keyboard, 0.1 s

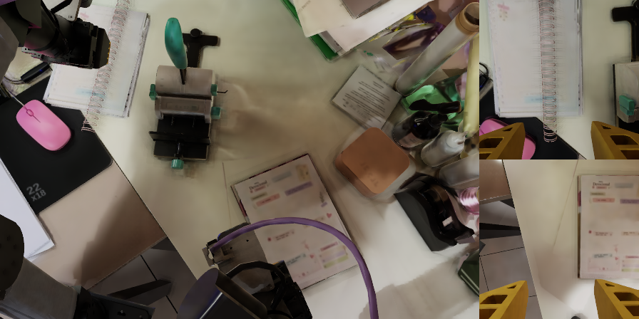R 14 568 -32, -14 93 34, 91 -1 41, 46. L -249 601 324, 6 95 29, 98 0 -17, 45. Camera 758, 0 97 23, 100 0 0

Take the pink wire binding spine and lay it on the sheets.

-
